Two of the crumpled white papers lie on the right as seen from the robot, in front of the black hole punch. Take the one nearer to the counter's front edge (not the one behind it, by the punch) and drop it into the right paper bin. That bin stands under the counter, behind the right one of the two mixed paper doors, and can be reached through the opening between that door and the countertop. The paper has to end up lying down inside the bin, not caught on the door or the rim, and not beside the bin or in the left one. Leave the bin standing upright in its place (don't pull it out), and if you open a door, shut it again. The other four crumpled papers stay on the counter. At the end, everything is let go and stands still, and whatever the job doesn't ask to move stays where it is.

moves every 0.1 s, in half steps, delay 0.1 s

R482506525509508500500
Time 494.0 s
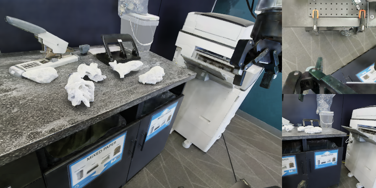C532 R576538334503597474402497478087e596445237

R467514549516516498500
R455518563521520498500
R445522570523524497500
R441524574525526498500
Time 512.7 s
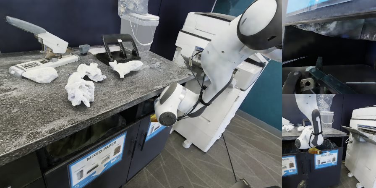C532 R551621450508528596401516504087e579502336

R533482416500506500500
R540474406499508497500
R539472412499508497500
R542470411499508497500
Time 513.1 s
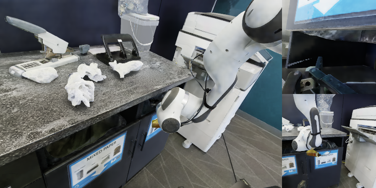C532 R553622440509530595401516504087e580497335

R542470416500510500500
R540472419500510500500e524448480
R538474429501510498500e527456484
R531476439501510498500
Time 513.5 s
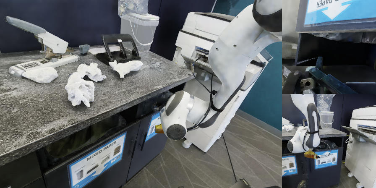C532 R557621430510531595401516505087e581492333

R527476449501510498500
R522476455501508498500
R520476461501508498500
R518478464501508498500
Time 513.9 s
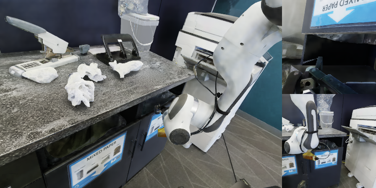C532 R559621424512531594401516507087e583489332

R517478471501508498500e527480494
R517480472501508498500e529482493
R519480471501508498500
R518480473502506496500
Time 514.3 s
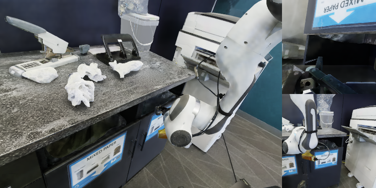C532 R560620421512532594401515508087e584488332

R514480478502504495500
R509480484502504495500
R506480487502504495500
R507480490502504496500
